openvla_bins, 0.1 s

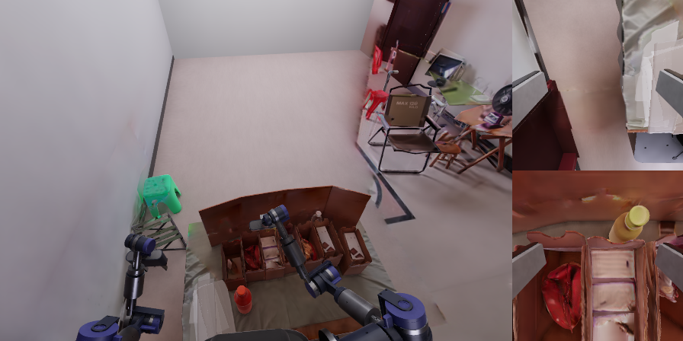R 39 321 1311, -4 33 94, 99 -13 8, 90. L -506 497 1166, 1 68 73, 100 -5 3, 90. Camera 1464, -2 -69 -73

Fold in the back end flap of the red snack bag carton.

128 128 128 127 128 127 251 128 128 128 128 128 128 254
